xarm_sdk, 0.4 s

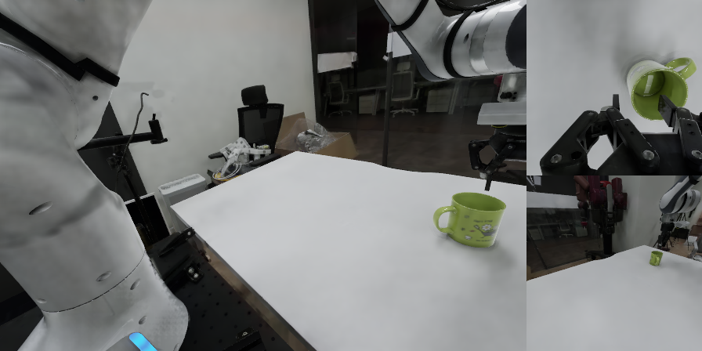R 631 -337 140, -2 -1 -100, 0 100 -1, 53. Camera 38 -309 399, 58 72 -38, 73 -67 -15
arm.set_servo_cartesian([630.9, -337.0, 139.9, -179.4, -1.0, -179.8])
arm.set_gripper_position(508)

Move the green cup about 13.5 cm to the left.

arm.set_servo_cartesian([641.6, -343.2, 125.8, -180.1, 0.3, -179.5])
arm.set_gripper_position(512)
